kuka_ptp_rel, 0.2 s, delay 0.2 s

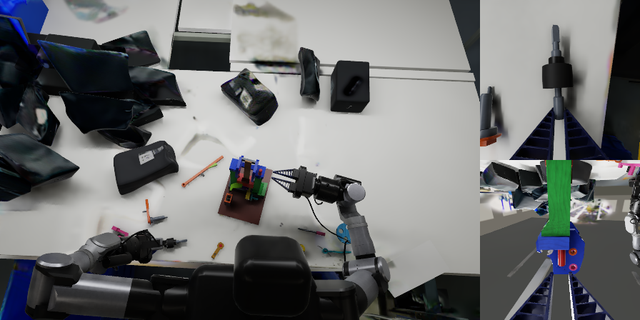R joints -25 -40 10 -82 -134 67 0, 420 -84 262, 23 97 0, -97 23 -1, 22. L joints -11 107 -68 -114 -14 -16 52, 181 363 24, 19 -45 -87, -98 -17 -13, 14. Camera 55 48 1298, 38 0 -93, 4 -100 2

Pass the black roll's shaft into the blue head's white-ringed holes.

R: GRIP(22.1)
L: PTP_REL {A1 -0.11, A2 2.75, A3 0.37, A4 -1.76, A5 2.32, A6 -0.68, A7 1.30}
L: GRIP(0.0)
